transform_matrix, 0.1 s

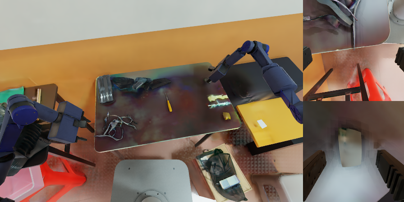R 709 -369 34, 14 21 -97, 81 -59 -1, 49. L 350 304 104, 1 -34 -94, -100 -2 0, 82. Base. Head 0 60. Camera 136 -1 751, 50 0 -87, 0 -100 0
right matrix: 0.575 0.805 0.145 0.709 0.776 -0.593 0.215 -0.369 0.258 -0.011 -0.966 0.034; gripper: 0.049
left matrix: 0.015 -1.000 0.008 0.350 -0.939 -0.017 -0.344 0.304 0.344 -0.002 -0.939 0.104; gripper: 0.082
base: 0.000 0.000 0.000
head: 0.000 1.047

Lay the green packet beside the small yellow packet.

right matrix: 0.575 0.806 0.144 0.708 0.777 -0.592 0.215 -0.369 0.258 -0.011 -0.966 0.032; gripper: 0.050
left matrix: 0.014 -1.000 0.008 0.350 -0.939 -0.016 -0.344 0.305 0.344 -0.002 -0.939 0.104
